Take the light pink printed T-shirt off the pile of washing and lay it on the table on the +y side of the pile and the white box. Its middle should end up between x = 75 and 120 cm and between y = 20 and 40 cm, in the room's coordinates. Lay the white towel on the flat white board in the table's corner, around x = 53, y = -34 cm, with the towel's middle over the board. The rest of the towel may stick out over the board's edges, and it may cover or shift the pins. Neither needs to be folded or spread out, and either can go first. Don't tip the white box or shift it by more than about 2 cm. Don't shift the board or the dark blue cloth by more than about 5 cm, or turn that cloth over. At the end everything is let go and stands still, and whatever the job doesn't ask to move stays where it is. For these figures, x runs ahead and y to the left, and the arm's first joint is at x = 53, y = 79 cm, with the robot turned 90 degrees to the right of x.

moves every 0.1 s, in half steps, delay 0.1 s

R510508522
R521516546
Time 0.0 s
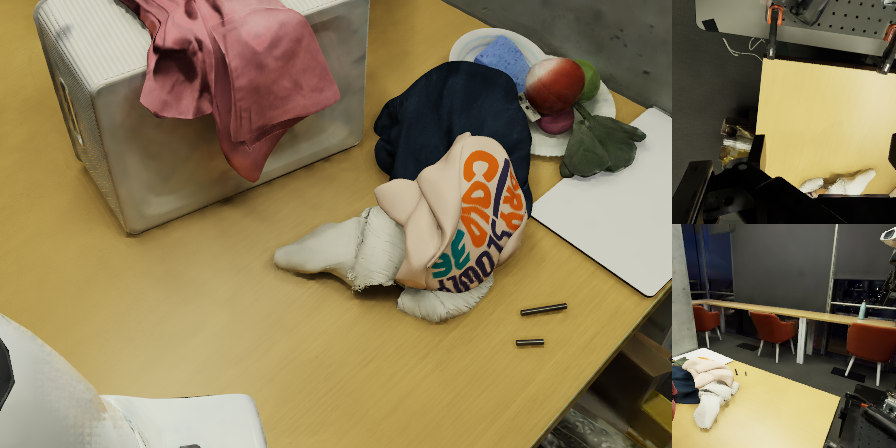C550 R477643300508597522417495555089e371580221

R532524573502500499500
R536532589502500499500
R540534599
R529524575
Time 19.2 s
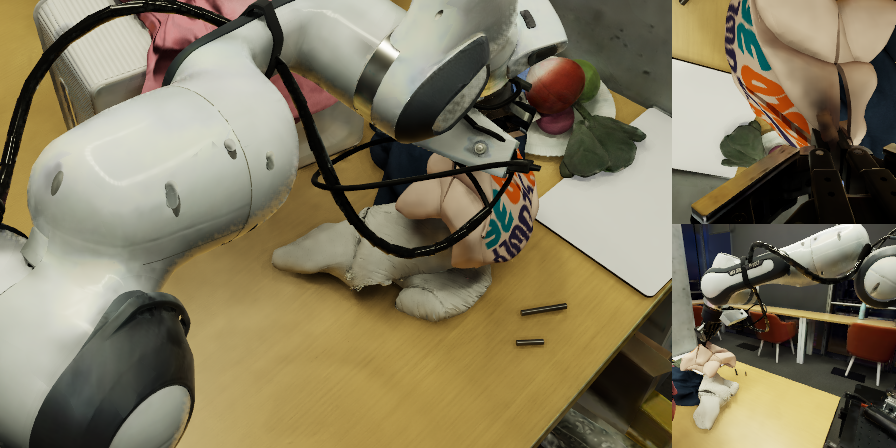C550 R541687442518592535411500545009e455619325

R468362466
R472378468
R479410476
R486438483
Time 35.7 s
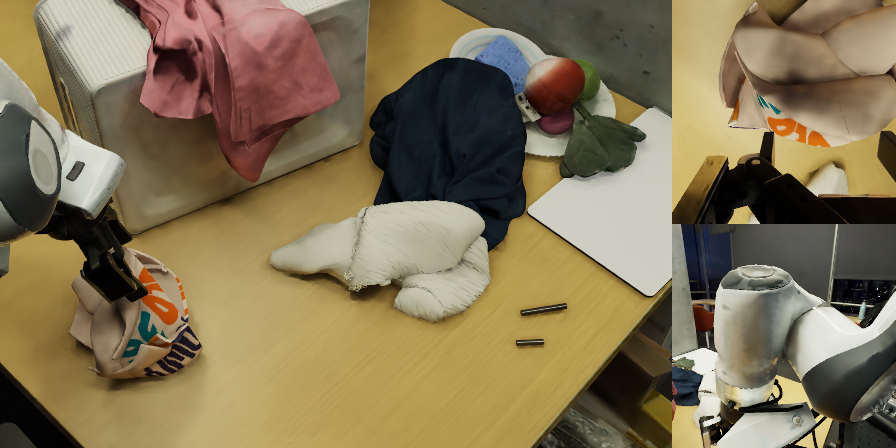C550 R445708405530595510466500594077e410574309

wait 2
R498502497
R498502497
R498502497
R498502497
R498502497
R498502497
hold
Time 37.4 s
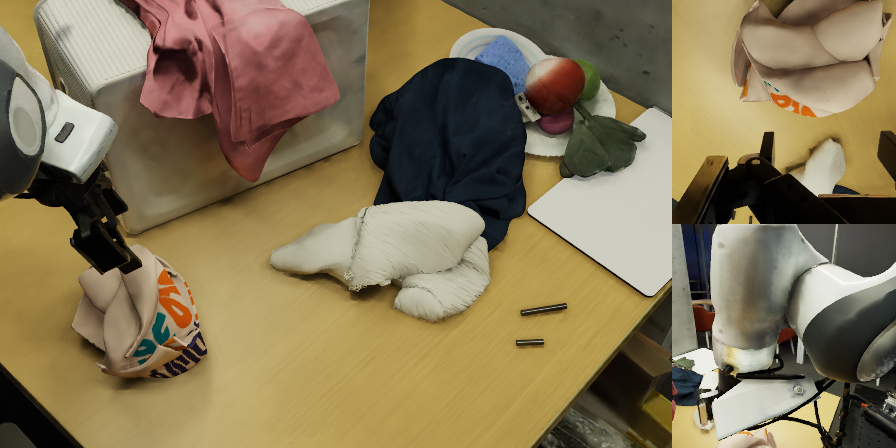C550 R446692406530595511469499595077e411569301

R577500557499504488507
R585526566500504486507
R588542571499504484505
R591550578500506483500
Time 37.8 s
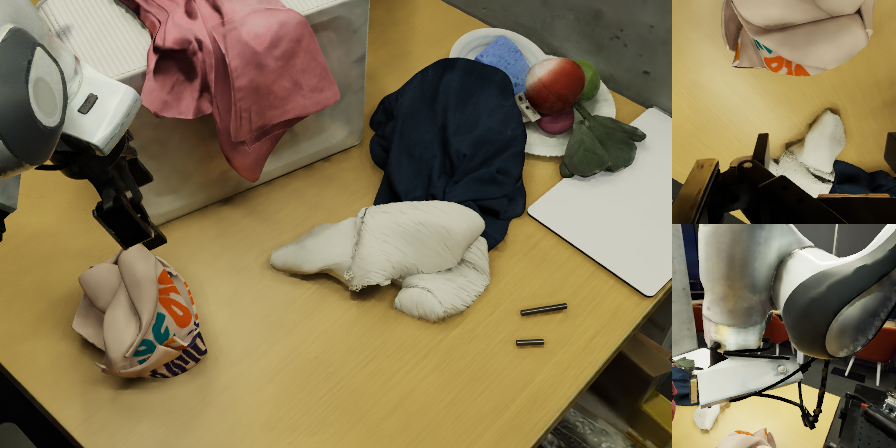C550 R455691411533594511473499596084e412571304

R595552583500506483500
R591550586502506482500
R591552586505506482505
R590556584505506482505
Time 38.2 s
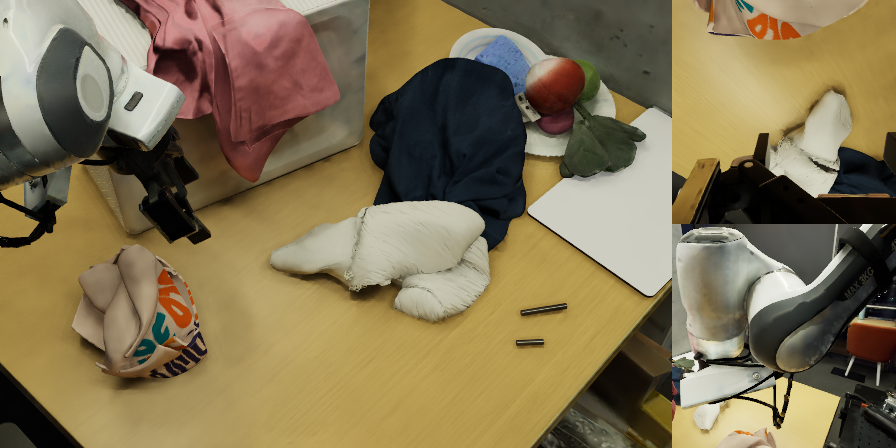C550 R465696417538592509477500597084e413577312

R586558582503506483500
R578562577504502485500
R568564570504500488500
R558560562503498491500
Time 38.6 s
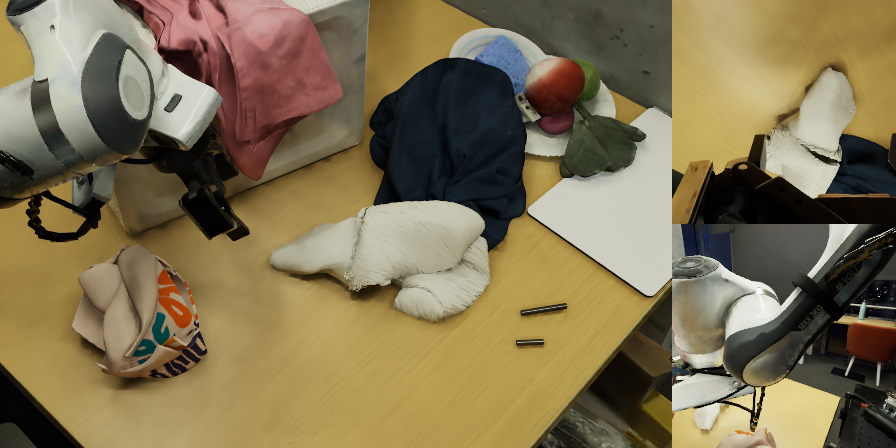C550 R475703423543590507481502598088e415585321

R550554556504498492500
R541544550506498494500
R533538545507496496500
R527532540505496497500
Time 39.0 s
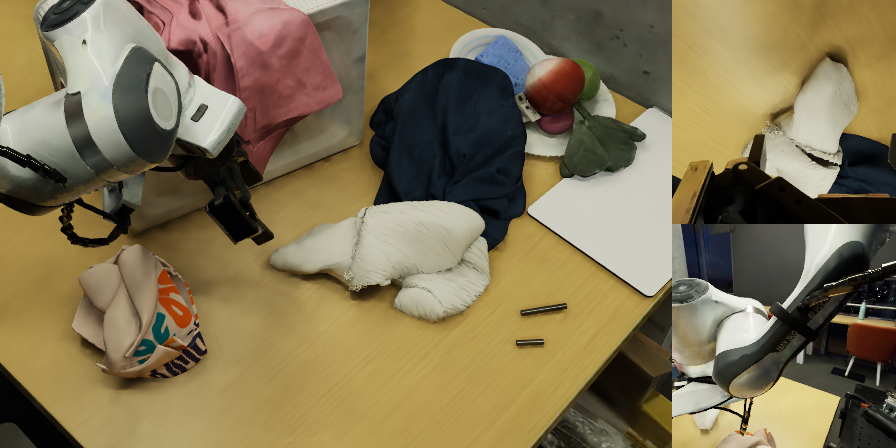C550 R480709427545589506482502598088e417592326

R523530538505496497500
R522530536505496497500
R521530534503494498500
R520532533503494498500
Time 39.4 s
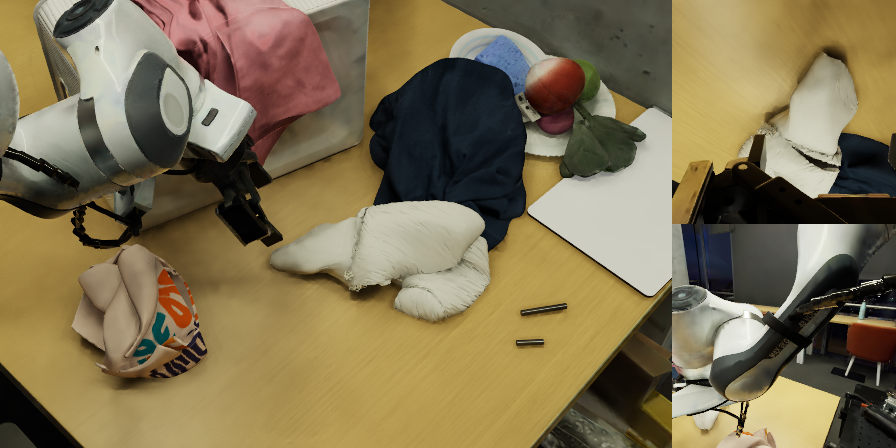C550 R483712429545589507482501598088e418595328

R517528532503494498500
R514524532503494498500
R510520529503494498500
R509518528503494498500
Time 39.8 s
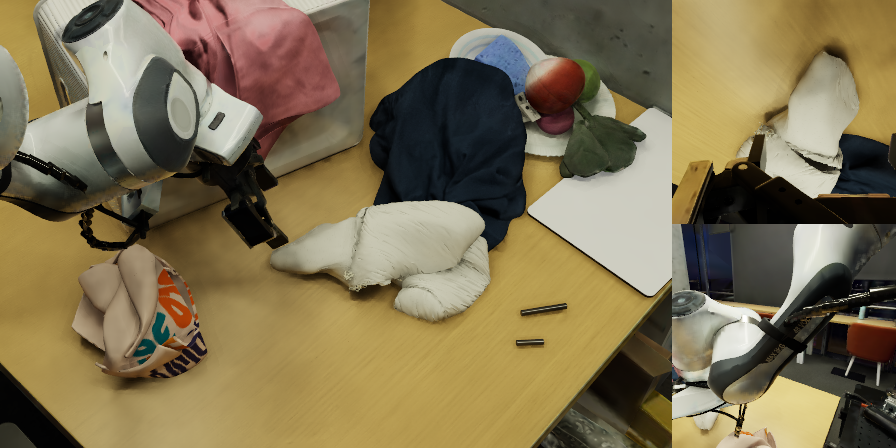C550 R484713429545589507483501599088e419597330

R508516526503494498500
R508516526503494498500
R507514522502494499500
R506512516
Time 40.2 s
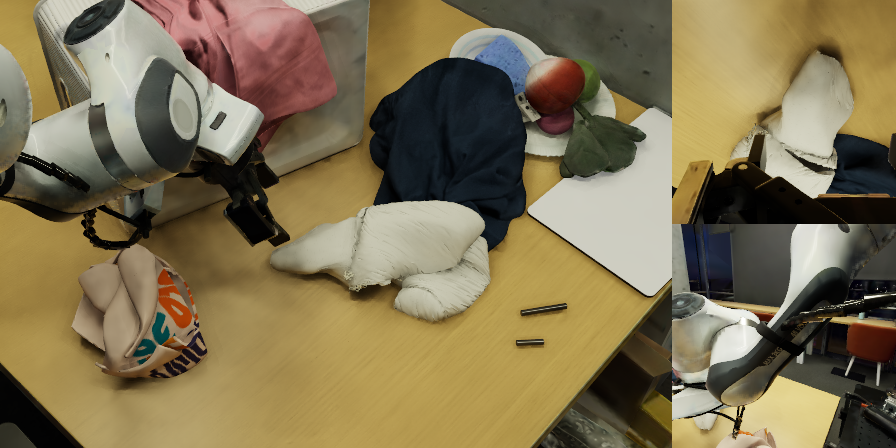C550 R484714431545589508482500598088e419598330

R504506509
R501500504
hold
R498494497
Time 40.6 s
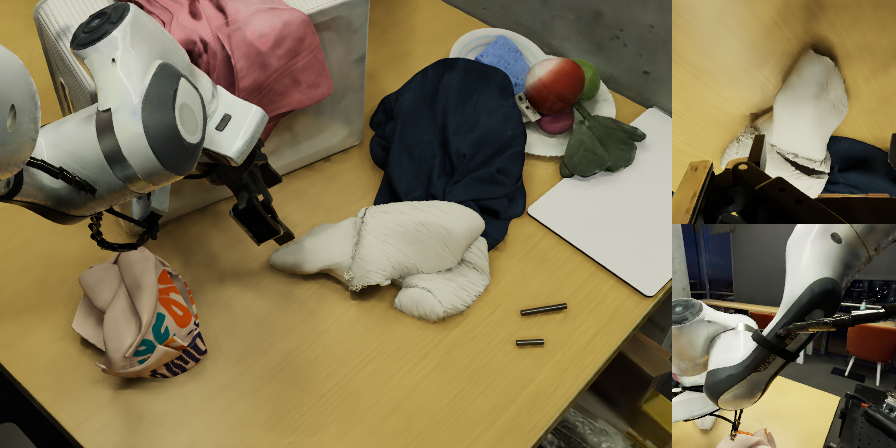C550 R485716433546588509480500598088e419600332

R498496497
R497498495
R497498495
R497498495
R497498495
R497498495
R497498495
R501516494
R503536493499500503500
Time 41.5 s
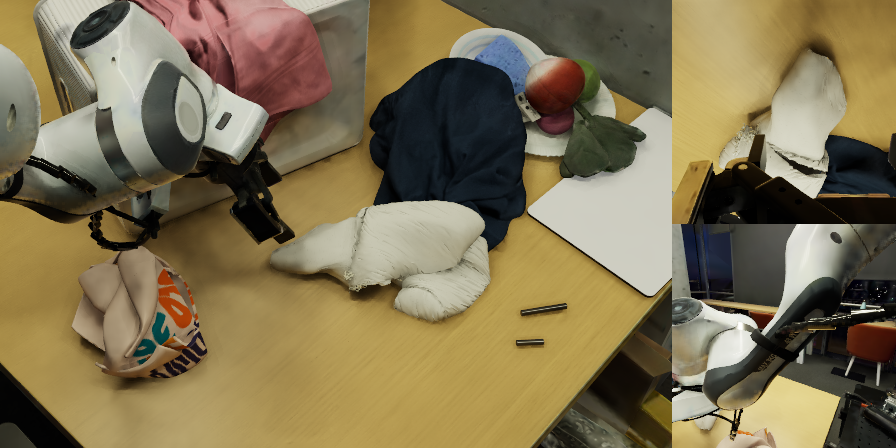C550 R485716433546589509480500598088e419600332

R507562493499502506500
R511578495499502506500
R513582501
R514574507499500503500
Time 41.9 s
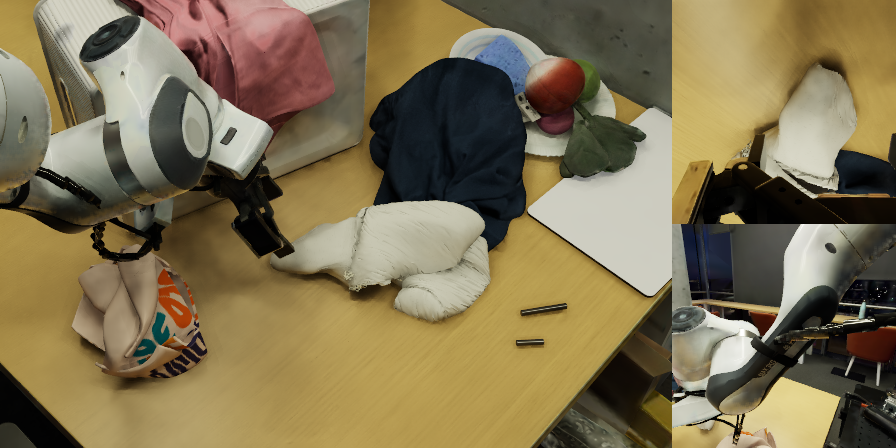C550 R485722431543590508481501598088e421602333

R513562515
R511550519
R511540519
R509532518
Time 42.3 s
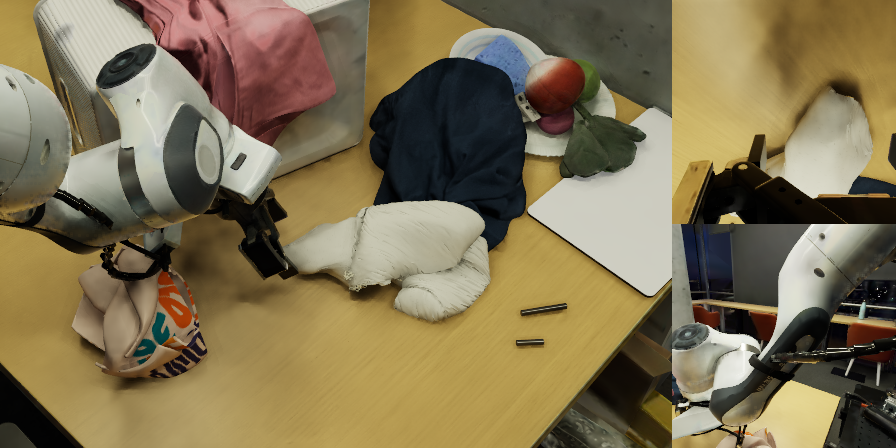C550 R486730430542591506482501598088e422607335

R508528516
R507528514
R507530514
R507532514
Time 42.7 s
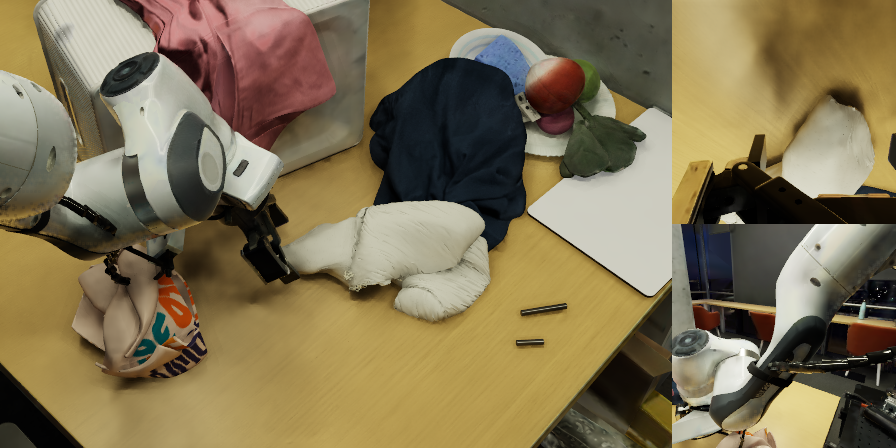C550 R486733431542591507481501598088e423610336

R507526514
R507520514503500501460
R506516513503500501460
R506512513503500501460
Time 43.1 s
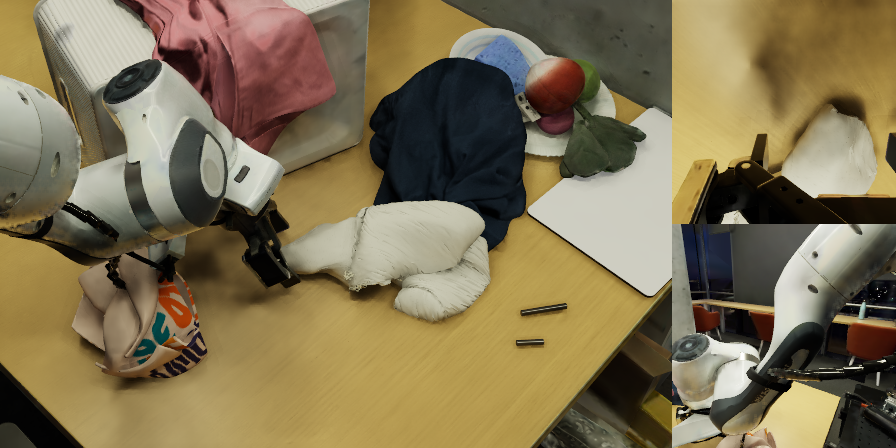C550 R486735431541591507482501598076e423611336

R508510512502498499460
R507512510502498499460
R506512508502498499460
R504510507502500499460
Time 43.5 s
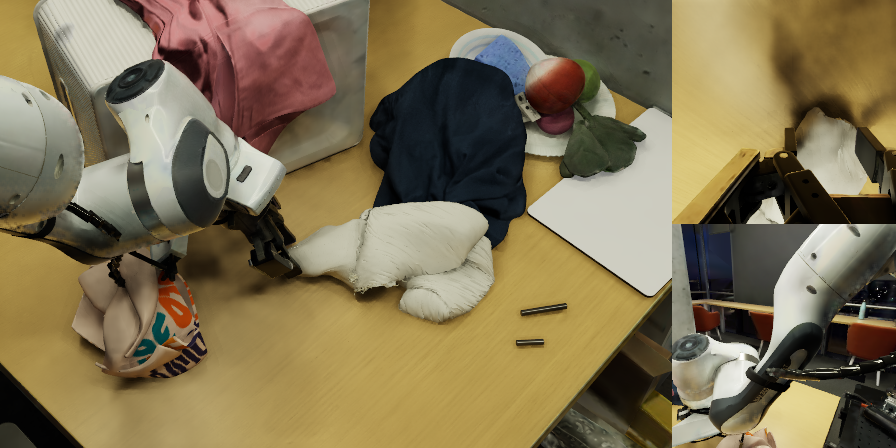C550 R487735432541591507481500598044e423612336

R504510502499500498461
R502510499499500498471
R501508497499500498472
R499508496497500499472
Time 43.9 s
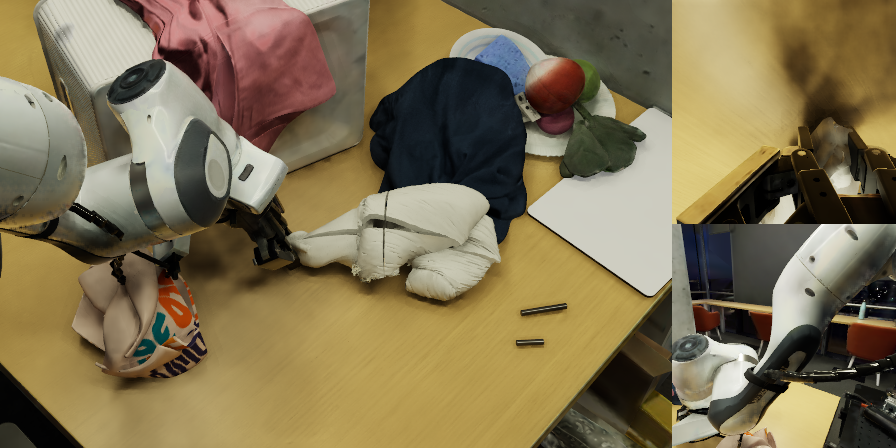C550 R487736433541591508481500598028e424613337

R499508496497500499472
R499508496
R499508496
R499508496
R499508496
R499508496
R499508496
R499508496
R498508494
R498508494
R498508494
R498508494
R498508494
R498508494
R498508494
R498508494
R498508494
R498508494
R503484491
R505458487
R511418481
R515378473
R532346462499498498490
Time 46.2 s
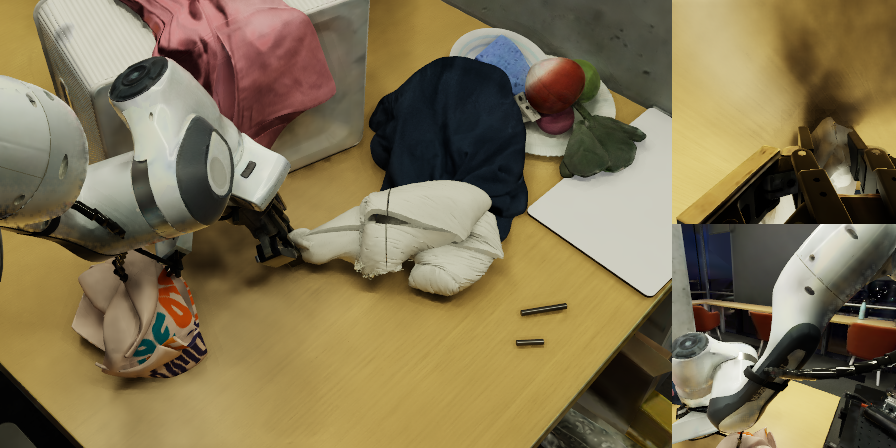C550 R489732434542590509480499598027e424610336

R523368458
R531368446496496501490
R543400442494490499490
R560420443496484498490
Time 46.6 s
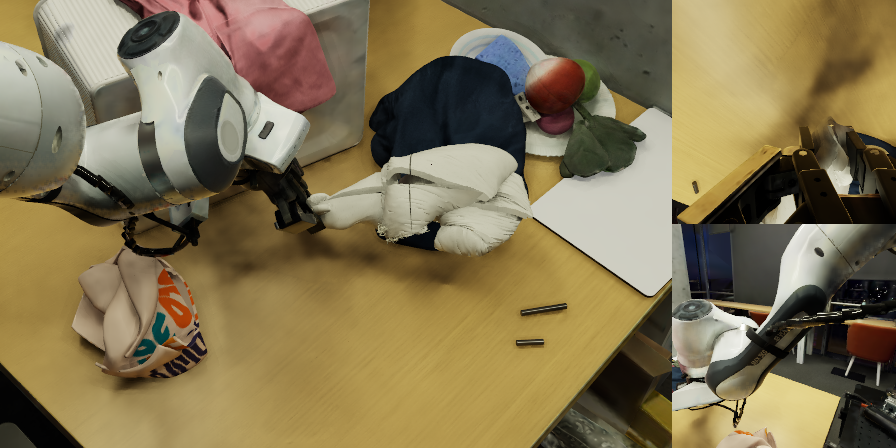C550 R496715433543590512477498597027e426602331

R571436448498480497490
R578454455501476494490
R581466463502474496490
R577474468502472496490
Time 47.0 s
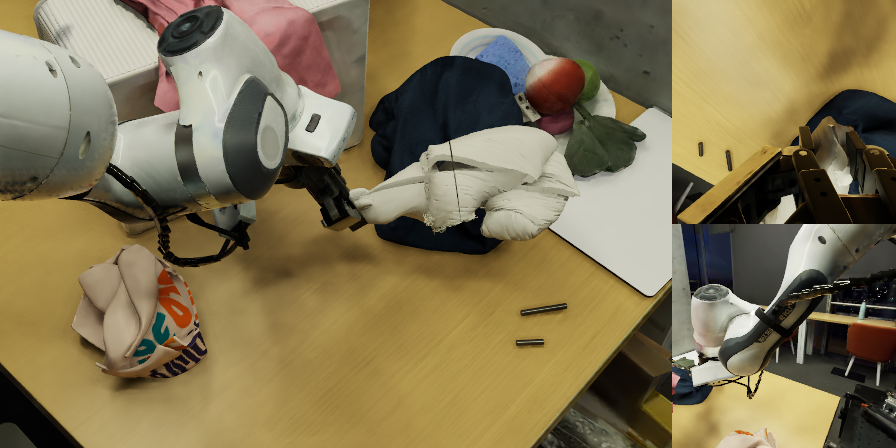C550 R508711428544589515469500595027e431599328

R576478473504470495490
R579478478504470495490
R579482481504470492490
R581484484504470492490
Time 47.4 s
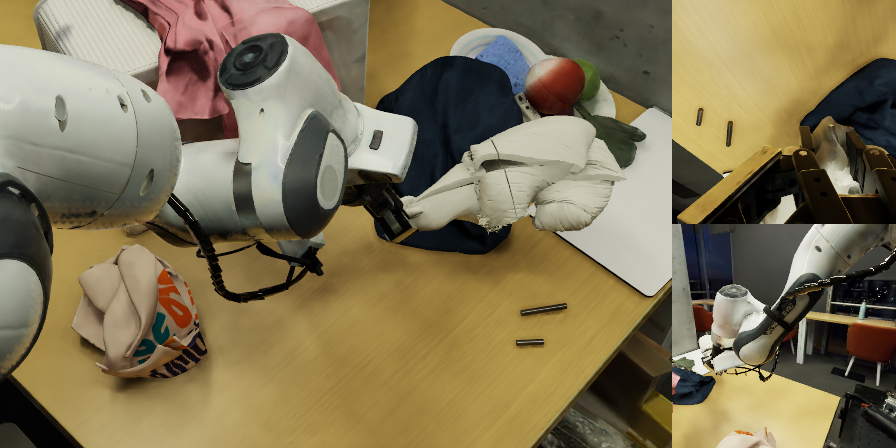C550 R522710425543587522456499590027e439600325

R583484490504470492490
R584484496504470492490
R589484500504470492490
R592484504506470491490
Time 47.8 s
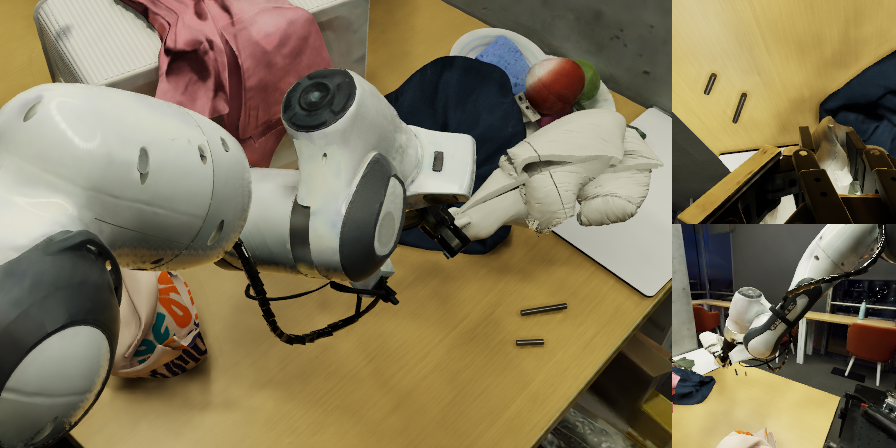C550 R536711421542586529444499583027e449602320

R593484505506470491490
R592488508506470491490
R592492508506470491490
R587494511506472491490
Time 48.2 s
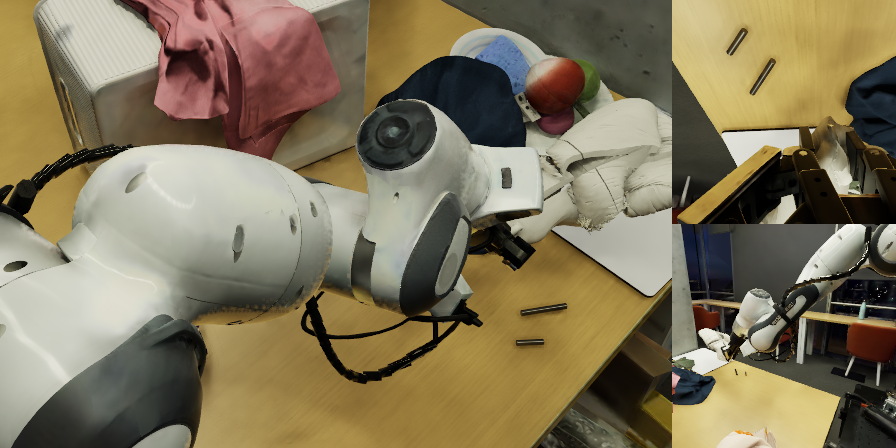C550 R550711418540584536433500574027e460608315

R582510517506474491490
R577526521506476494490
R558528526504480495490
R546546529502486496490
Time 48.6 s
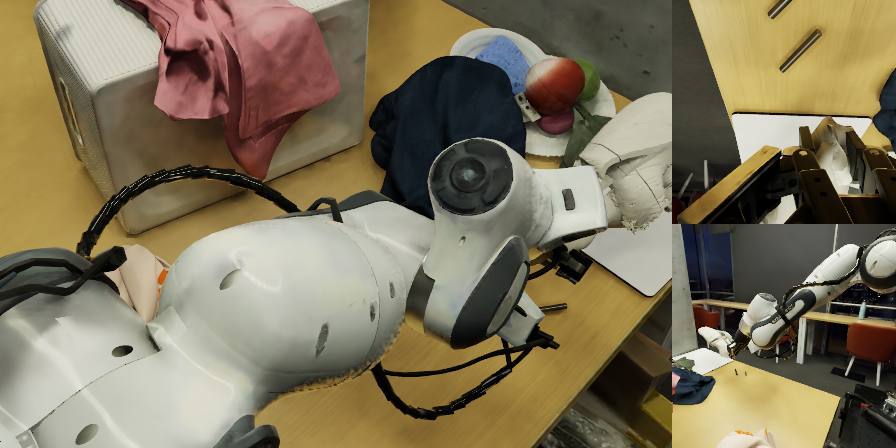C550 R565715417538582544424500565027e470620310

R534554533501490497490
R518542534501492497490
R511540534
R507534532
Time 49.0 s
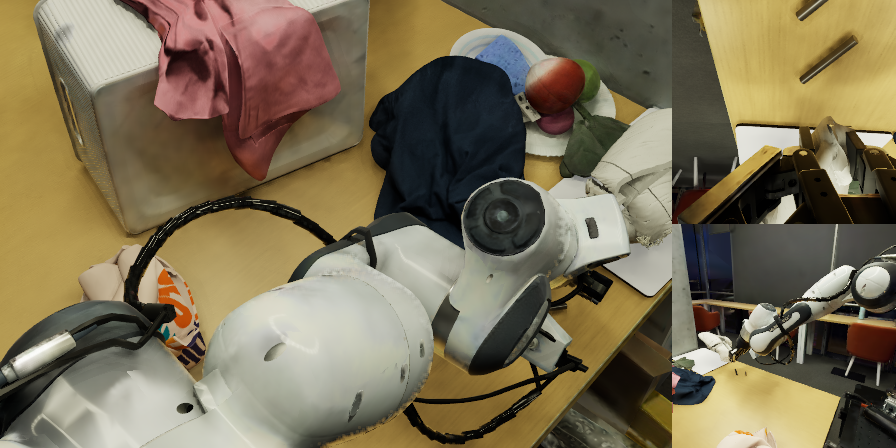C550 R569723418537581545422500563027e473631310

R506528530
R503520529
R498514530
R496508529
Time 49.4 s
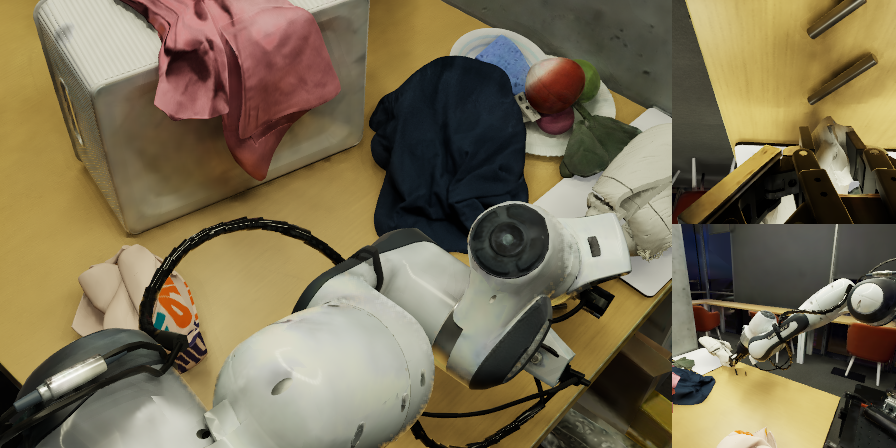C550 R572731419537581546422500563027e473641311

R496506529
R495504528
R493502529
R492502527
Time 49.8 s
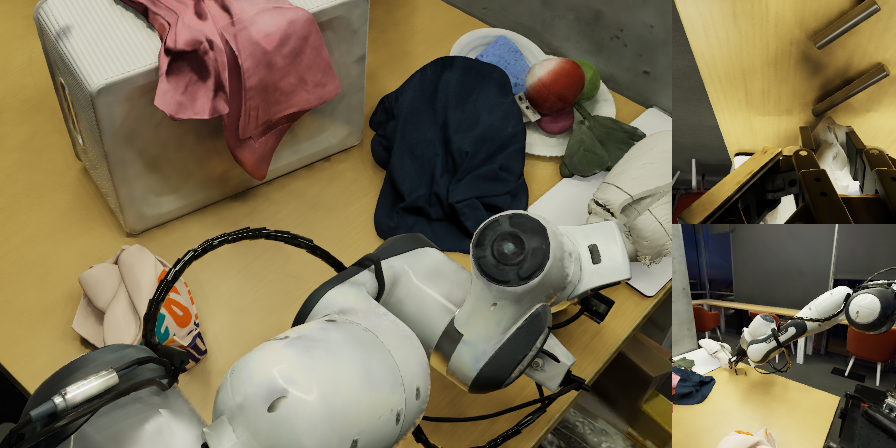C550 R573734419538580546422500563027e472647312

R489502527
R487502523
R486496522
R485496520
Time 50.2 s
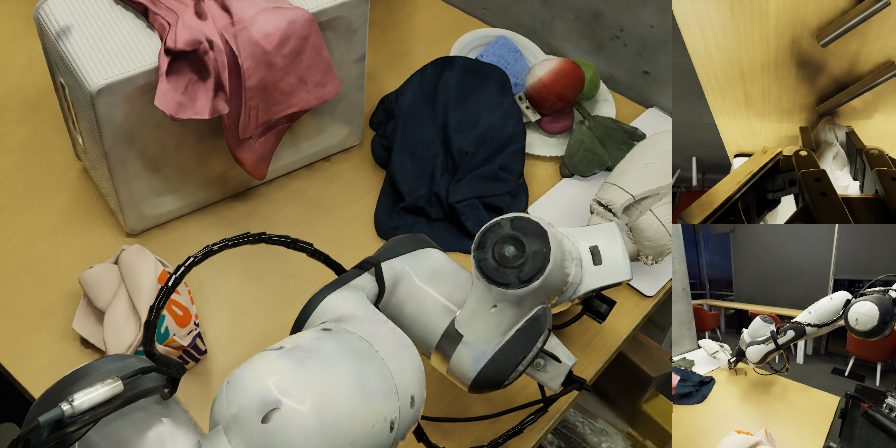C550 R574735420538580547422500563027e471650312

R482496519496496501490
R481496518494496502490
R482496517
R486496512
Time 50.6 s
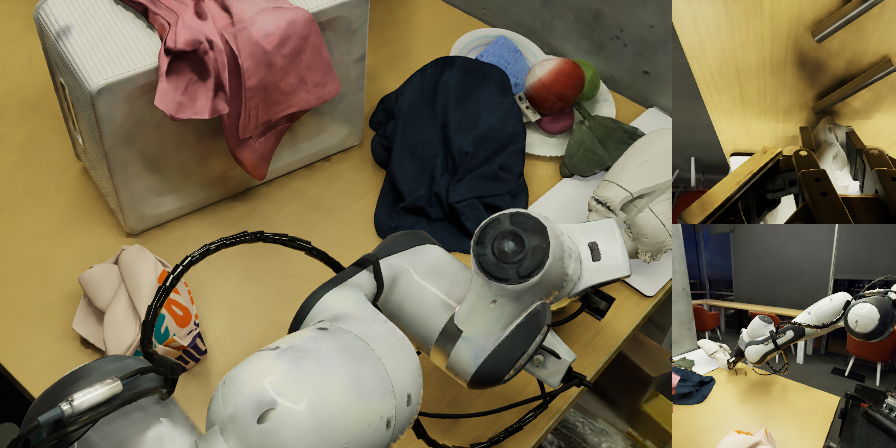C550 R573735422537580546422501562027e471651313

R494496506
hold
R507498493
R507498493
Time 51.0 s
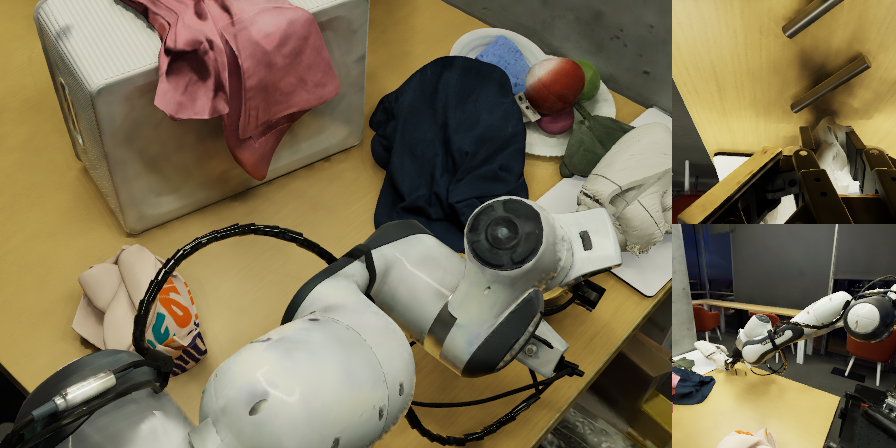C550 R570734423536581546421501561027e470651314

R506498494
R503498498
hold
hold
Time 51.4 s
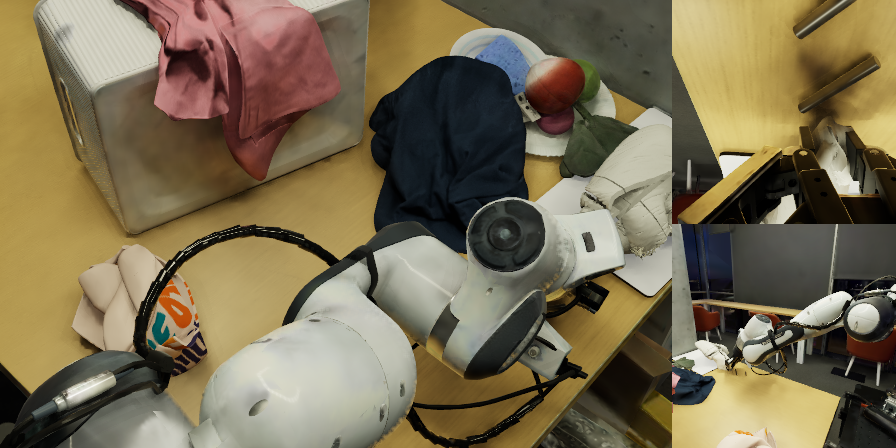C550 R571734423537581545421501561027e470651314

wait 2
R496504498499500506490
R492510496497500509490
R492510496496500508536
R493510497497498507536
R492512498498498504536
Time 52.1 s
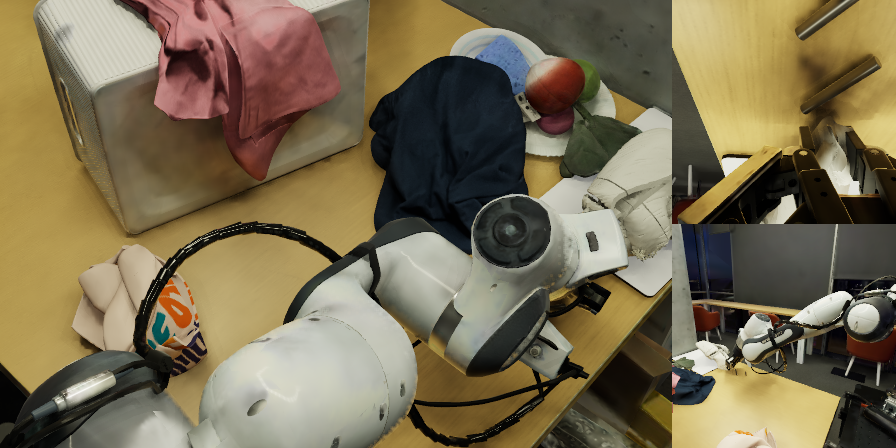C550 R571734422535582544422501562031e470651314

R494510502499498503527
R496508501499498503518
R497506502499498503510
R497504502
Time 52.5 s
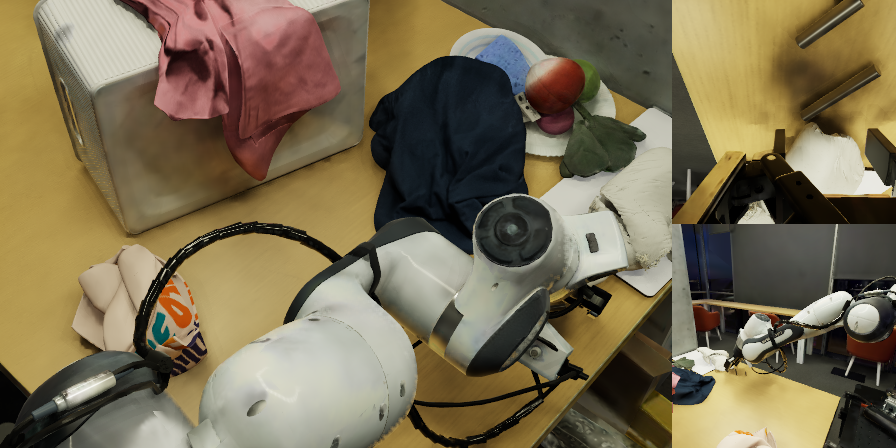C550 R571735421534583543421501562062e470651314

R498500504
hold
hold
hold
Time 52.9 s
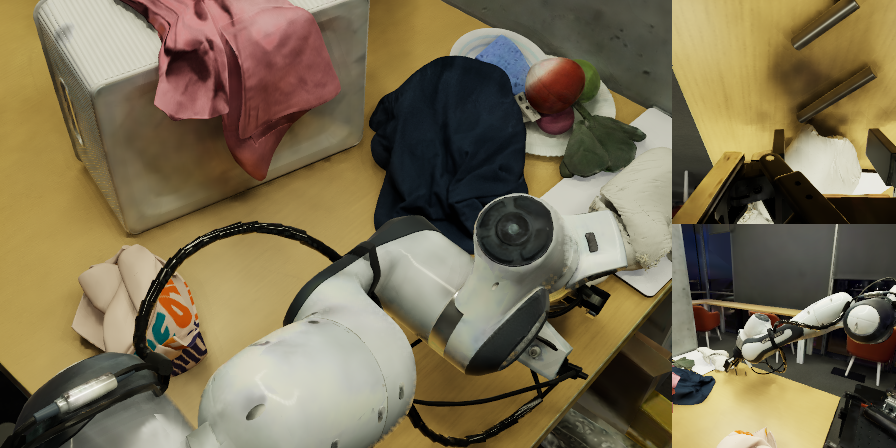C550 R570736422534583544421500561063e470652314

hold
hold
hold
R491478489498500501505
R481456479498500504505
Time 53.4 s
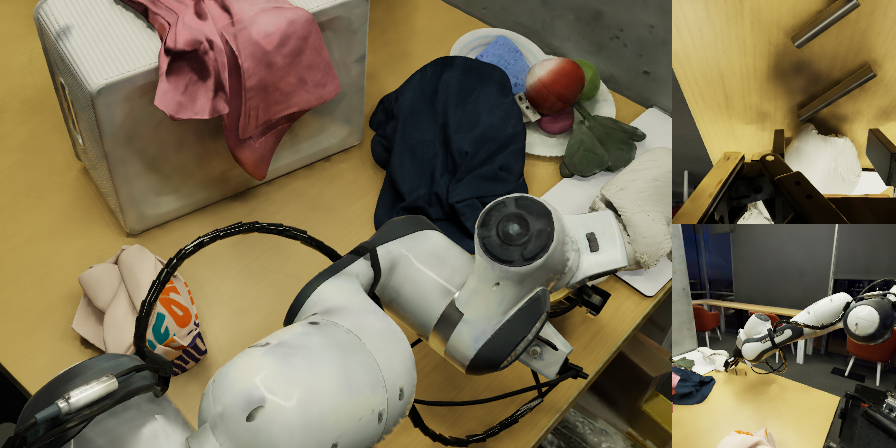C550 R571736422534583544421500561063e470651314

R463420462494500506512
R448388448491500508509
R435368433488502511515
R423364417485502513508
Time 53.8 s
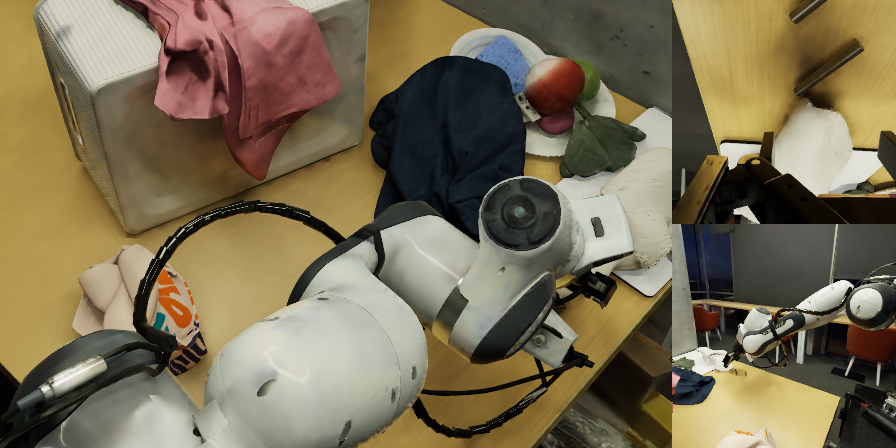C550 R570726421533584544420499560078e472640312

R426410422485504513510
R428436421485504513500
R435452425486506512500
R449470438489506509500
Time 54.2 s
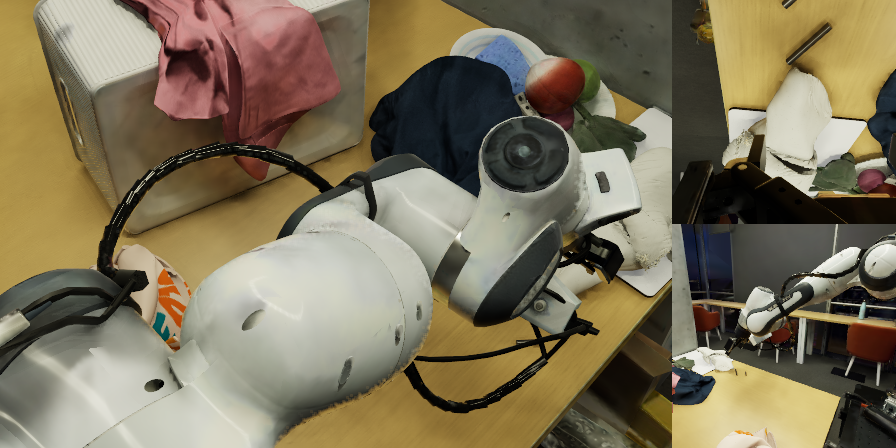C550 R564710416529587541419500559089e472619308

R461482449493506507500
R470490460494506506500
R475496466496508505500
R480498470498508504500
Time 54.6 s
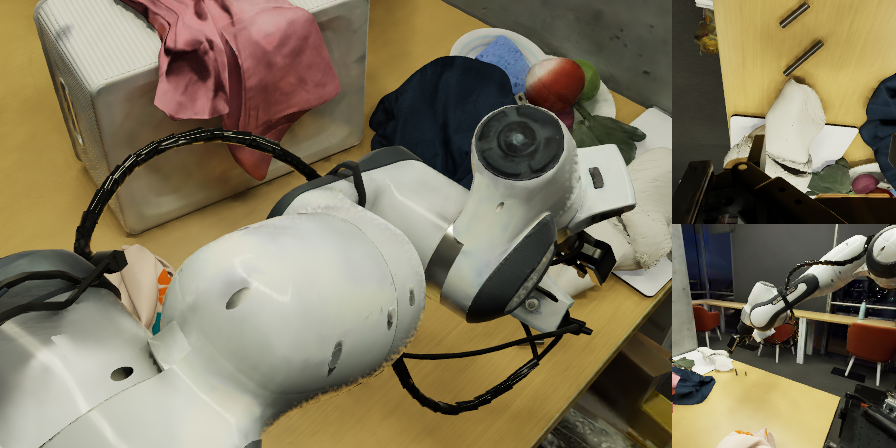C550 R561707413528588538419500559089e470612305

R482496473497508502500
R486496476497506502500
R487502480
R487510485
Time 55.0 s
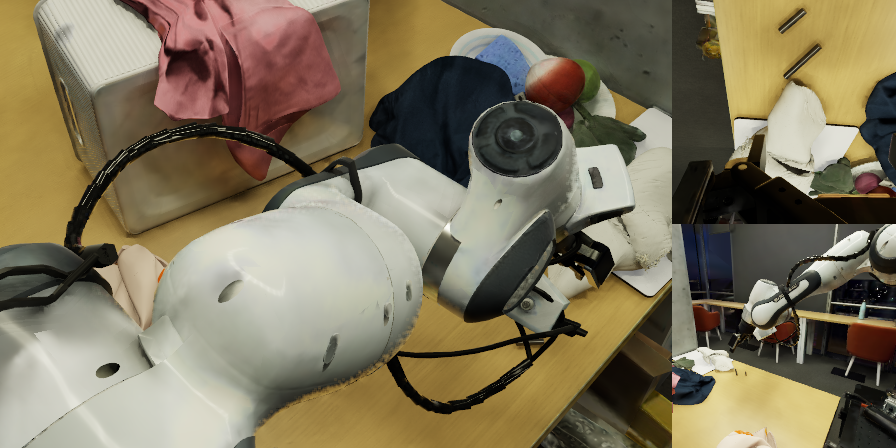C550 R559705411528589537421499561089e470609304

R491516489
R496516498
R502510503
R504502507
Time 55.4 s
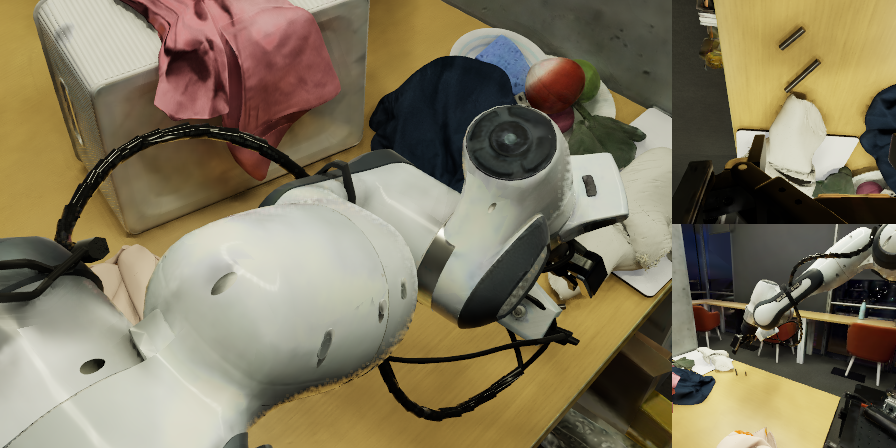C550 R557707408526590536421499562089e469607304

R507498510
R507500510
R506500508
R504500507
